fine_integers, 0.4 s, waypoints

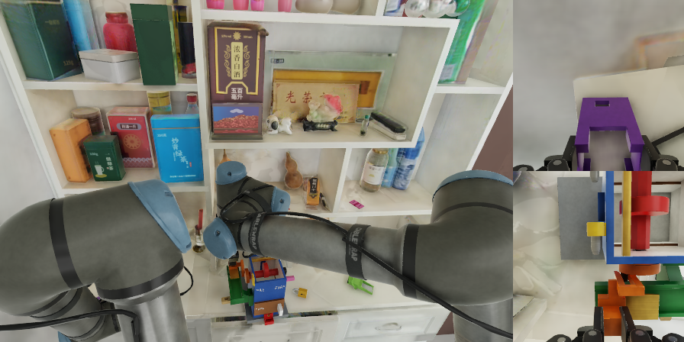R 496 110 170, 0 -2 -100, -99 -11 0, 17. L 460 518 30, 11 65 -76, 99 -17 0, 54. Camera -95 108 817, 86 -9 -50, -8 -100 3
49611,10959,17025,23268,-20902,206,1714,46047,51760,3037,-19729,-16704,-7389,5368

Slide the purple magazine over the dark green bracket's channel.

49606,10952,16383,23262,-20908,204,0,46038,51758,3036,-19724,-16715,-7401,1403
